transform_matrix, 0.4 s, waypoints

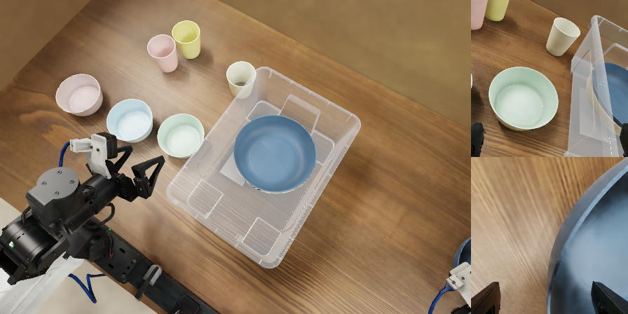R 342 -492 49, 23 -10 -97, 89 -38 25, 64. L 209 241 168, 92 -2 -40, 15 -91 39, 95. Camera 155 -39 755, 25 19 -95, 55 -83 -2
right matrix: 0.396 0.888 0.233 0.342 0.918 -0.384 -0.099 -0.492 0.002 0.253 -0.967 0.049; gripper: 0.064
left matrix: 0.371 0.145 0.917 0.209 0.416 -0.909 -0.025 0.241 0.830 0.391 -0.398 0.168; gripper: 0.095

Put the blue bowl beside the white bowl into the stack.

right matrix: 0.402 0.884 0.238 0.343 0.916 -0.387 -0.108 -0.492 -0.003 0.262 -0.965 0.049; gripper: 0.024
left matrix: 0.371 0.145 0.917 0.209 0.416 -0.909 -0.024 0.241 0.830 0.391 -0.398 0.168
